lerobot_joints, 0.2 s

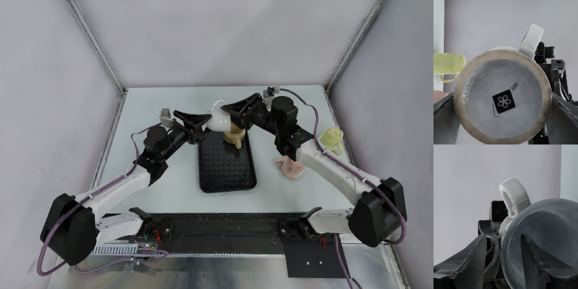R joints 31 78 58 11 -18 82, 331 -7 316, 65 75 -13, -1 -16 -99, 30. L joints -29 67 35 31 10 -90, 311 61 276, 78 -63 -2, 2 -1 100, 65. Camera -119 12 854, 51 2 -86, 1 -100 -2
{"right_j1.pos": 30.9, "right_j2.pos": 77.8, "right_j3.pos": 58.3, "right_j4.pos": 11.4, "right_j5.pos": -18.0, "right_j6.pos": 82.3, "right_grip.pos": 35, "left_j1.pos": -29.5, "left_j2.pos": 67.5, "left_j3.pos": 34.6, "left_j4.pos": 30.9, "left_j5.pos": 9.6, "left_j6.pos": -89.6, "left_grip.pos": 75}

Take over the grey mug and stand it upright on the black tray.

{"right_j1.pos": 30.9, "right_j2.pos": 78.0, "right_j3.pos": 58.7, "right_j4.pos": 11.4, "right_j5.pos": -17.8, "right_j6.pos": 82.8, "right_grip.pos": 34, "left_j1.pos": -29.5, "left_j2.pos": 67.5, "left_j3.pos": 34.6, "left_j4.pos": 30.9, "left_j5.pos": 9.6, "left_j6.pos": -89.6, "left_grip.pos": 30}
